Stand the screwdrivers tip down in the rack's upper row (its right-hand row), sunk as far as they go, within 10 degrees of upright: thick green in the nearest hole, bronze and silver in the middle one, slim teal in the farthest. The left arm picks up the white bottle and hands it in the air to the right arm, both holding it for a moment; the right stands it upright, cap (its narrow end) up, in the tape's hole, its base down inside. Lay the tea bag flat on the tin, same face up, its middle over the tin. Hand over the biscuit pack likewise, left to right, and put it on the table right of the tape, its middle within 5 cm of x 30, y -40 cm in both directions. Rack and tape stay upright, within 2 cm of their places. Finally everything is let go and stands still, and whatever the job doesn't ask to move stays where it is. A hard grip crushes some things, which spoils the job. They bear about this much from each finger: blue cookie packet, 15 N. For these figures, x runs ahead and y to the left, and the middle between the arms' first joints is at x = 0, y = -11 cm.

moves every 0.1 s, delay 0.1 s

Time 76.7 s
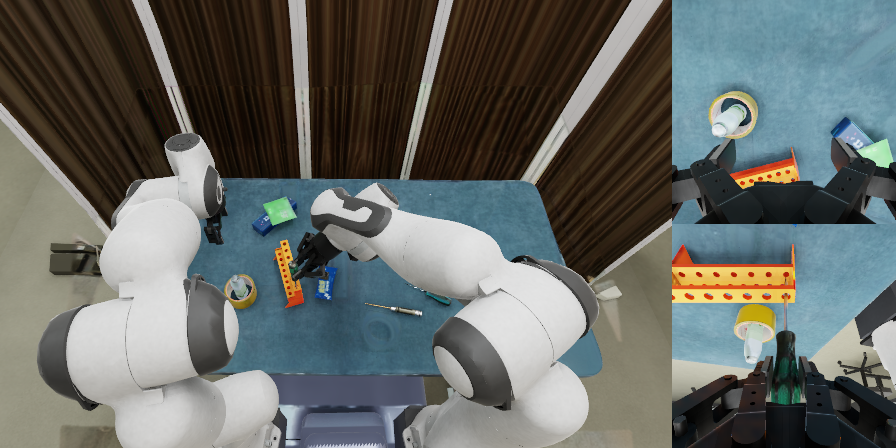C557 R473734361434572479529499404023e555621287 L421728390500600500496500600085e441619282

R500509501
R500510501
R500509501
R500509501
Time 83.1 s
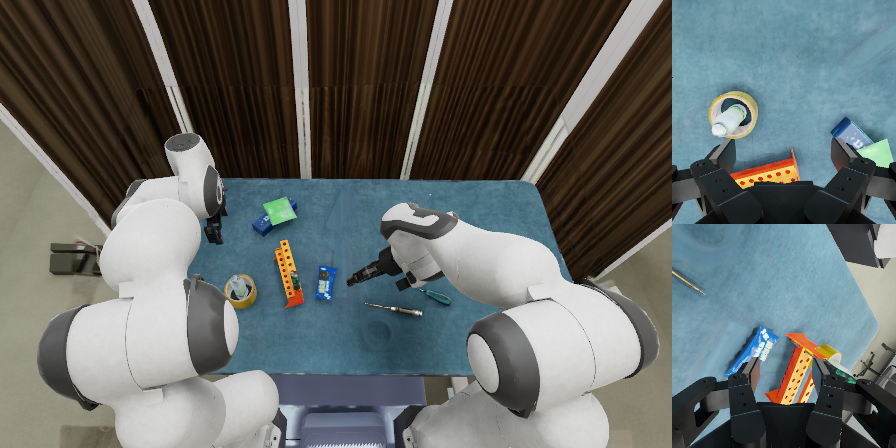C557 R516748359431572493435435460048e568619280 L421728390500600500496500600085e441619282

R526500490480524498500
R526499491481524499500
R526500491481524499500
R526500491481524499500
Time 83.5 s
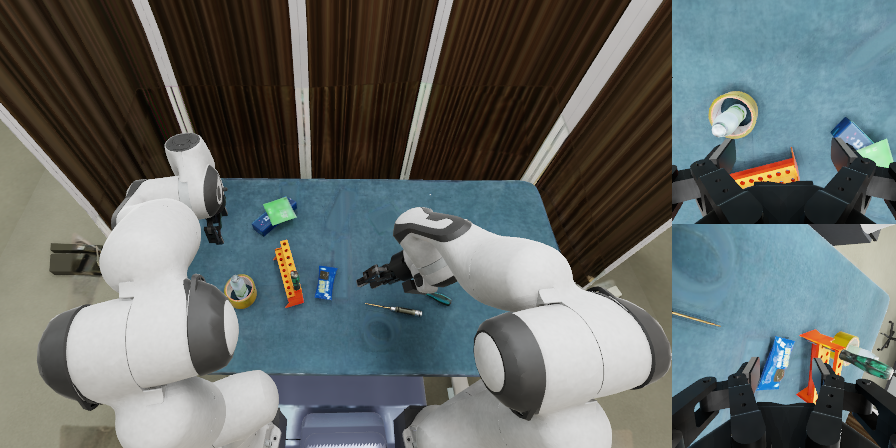C557 R523750358431572496428431488048e570619278 L421728390500600500496500600085e441619282

R526500490481523499500
R525500491481523500500
R525500491481524500500
R525500491480524501500
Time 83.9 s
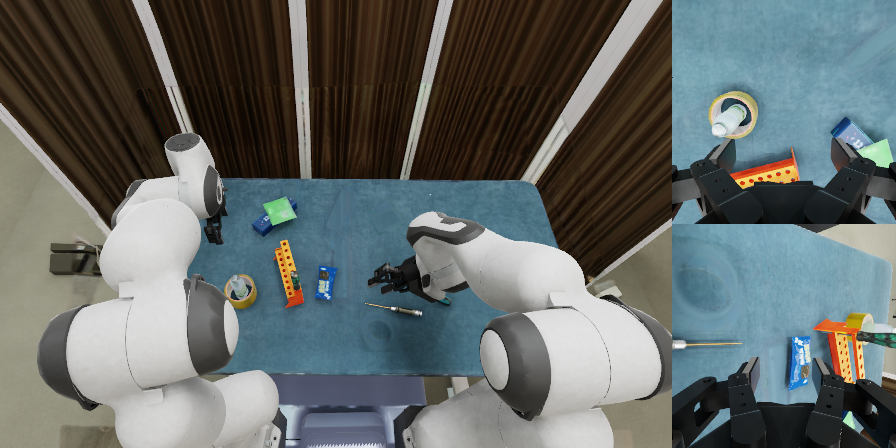C557 R530751357431573499428432513048e571619277 L421728390500600500496500600085e441619282

R525500491480524501500
R525500491480523501500
R524500491480523501500
R524500491481523502500
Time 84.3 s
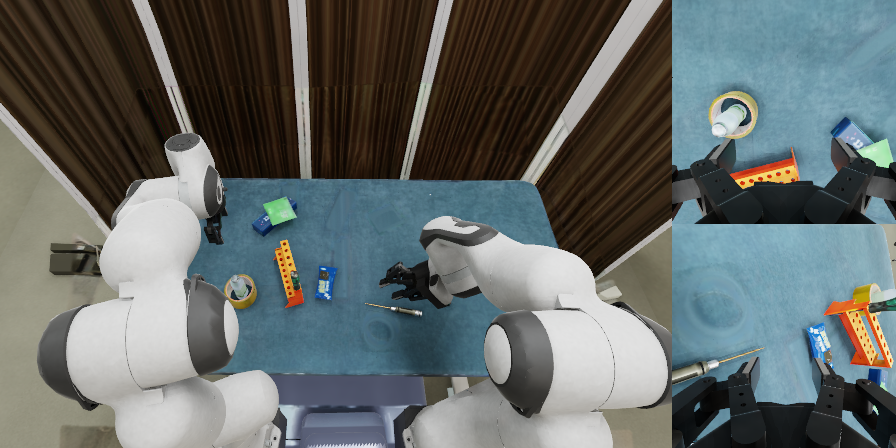C557 R538754355432573502434437542048e572619276 L421728390500600500496500600085e441619282

R523499491481523502500
R523500490480523503500
R523500490480523503500
R523500491480523504500
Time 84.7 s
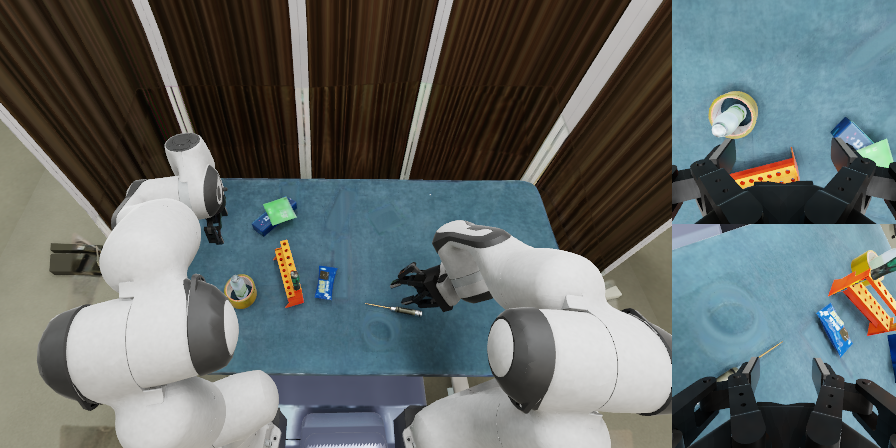C557 R545756354432573505447446566048e573619276 L421728390500600500496500600085e441619282

R523500491480523504500
R522500491480523505500
R522501491479523505500
R522501490479523506500
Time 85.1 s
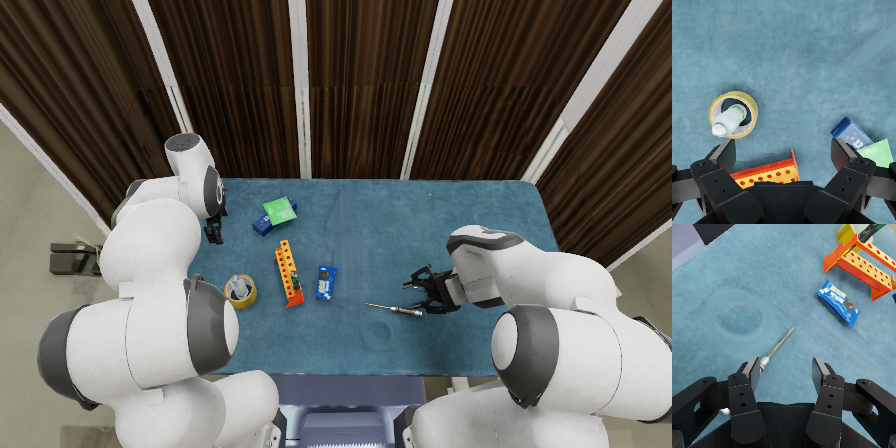C557 R554757352432573510469460586048e575619275 L421728390500600500496500600085e441619282

R522502490479522506500
R522503491479522506500
R523504491479522506500
R523504491478522506500
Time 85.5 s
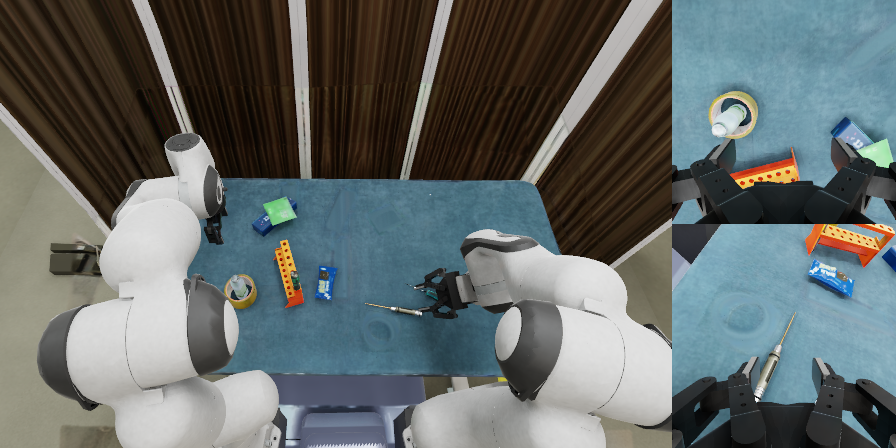C557 R561759351432572513491475596048e576619276 L421728390500600500496500600085e441619282

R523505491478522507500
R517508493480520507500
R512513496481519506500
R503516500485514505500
